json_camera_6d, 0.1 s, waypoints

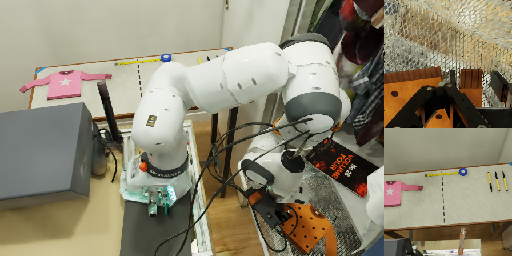R 278 309 1206, 0 65 76, -54 -65 54, 50. Camera 932, 0 -65 -76
{"arm": {"position": [0.278, 0.309, 1.206], "rotation": [-0.844, 0.407, -0.349, -0.536, -0.646, 0.544], "gripper": 0.050}}

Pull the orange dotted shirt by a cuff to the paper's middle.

{"arm": {"position": [0.280, 0.309, 1.207], "rotation": [-0.844, 0.408, -0.348, -0.537, -0.643, 0.547], "gripper": 0.006}}
